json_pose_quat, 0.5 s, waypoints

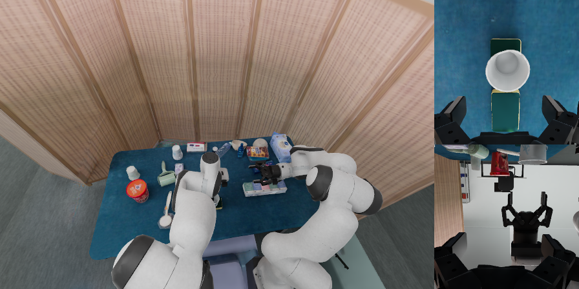R 442 -177 233, -11 99 0, -99 -11 0, 85. L 358 60 196, 1 1 -100, -99 -11 -1, 85. Camera -81 59 1148, 63 -4 -78, -3 -100 3
{"right": {"position": [0.442, -0.177, 0.233], "rotation": [0.472, -0.526, 0.472, 0.527], "gripper": 0.085}, "left": {"position": [0.358, 0.060, 0.196], "rotation": [0.006, -0.746, 0.666, -0.001], "gripper": 0.085}}

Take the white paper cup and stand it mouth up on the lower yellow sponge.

{"right": {"rotation": [0.473, -0.525, 0.472, 0.527]}, "left": {"position": [0.355, 0.063, 0.192], "rotation": [-0.001, -0.743, 0.669, -0.003]}}
